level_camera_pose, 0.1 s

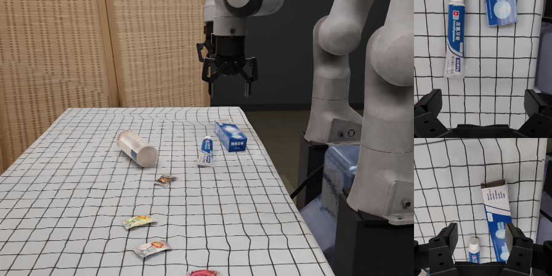R 32 229 1518, -2 97 -23, 100 1 -2, 50. L 61 246 1207, 0 100 -1, 100 0 6, 85. Camera 438, 0 29 96, 100 0 0
R508557629498597477600501498050 L515561552500600499600500506085

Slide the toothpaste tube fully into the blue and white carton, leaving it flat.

R505562633499596473600501499050 L515566563501600499600499508085
